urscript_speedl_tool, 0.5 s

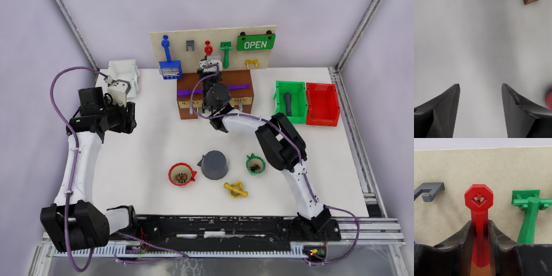R -13 685 709, -3 -34 94, 100 1 4, 18. L -294 753 488, 19 71 68, 96 0 -27, 49. Camera 957, -2 87 49, 100 3 0

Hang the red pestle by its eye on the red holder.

speedl(in_tool([-0.001, 0.008, -0.001, 0.00, 0.00, 0.00]), a=5) # right
rq_move(247) # right
speedl(in_tool([0.000, 0.000, 0.000, 0.00, 0.00, 0.00]), a=5) # left
rq_move(105) # left
